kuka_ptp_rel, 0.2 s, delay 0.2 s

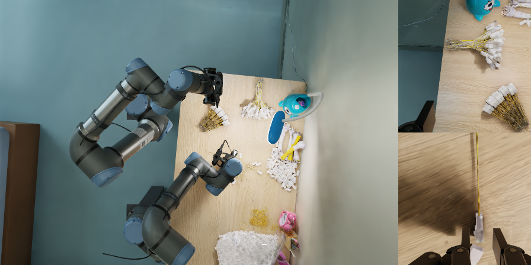R joints -41 -113 -112 -46 90 -108, 460 15 29, 0 0 -100, 41 91 0, 23. L joints -46 -54 -110 -85 70 40, 377 357 433, 49 -2 -87, -1 -100 1, 87. Camera 295 218 1995, 0 -3 -100, 100 1 0

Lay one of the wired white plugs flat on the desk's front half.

R: PTP_REL {A1 0.02, A2 -0.24, A3 -0.16, A4 0.40, A5 0.00, A6 0.01}
R: GRIP(23.0)
